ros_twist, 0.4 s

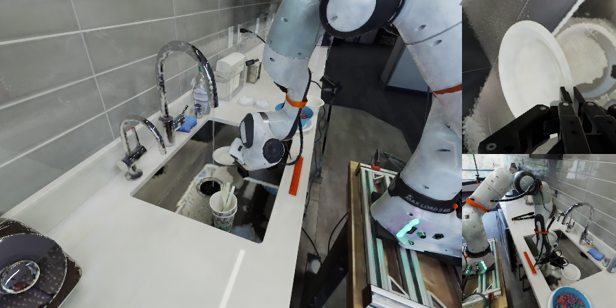R 540 -148 77, 50 -51 -70, -51 48 -71, 7. Camera 302 552 685, 28 -75 -60, -92 -39 6

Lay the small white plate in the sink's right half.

twist: {linear: {x: 0.000, y: 0.000, z: -0.002}, angular: {x: 0.00, y: 0.00, z: 0.00}}
gripper: {position: 0.000}
